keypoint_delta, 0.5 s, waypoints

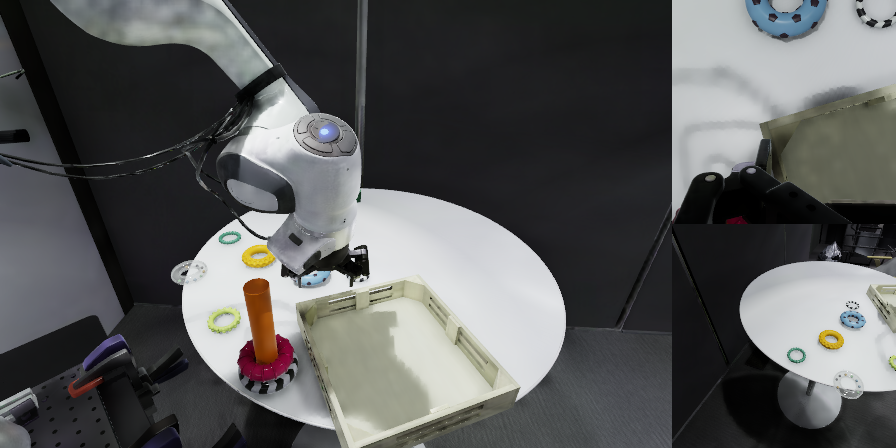R -21 418 514, -2 92 39, 100 1 4, 88. Camera 536, 0 49 87, 100 0 0

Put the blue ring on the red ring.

R449564614506505492506503482
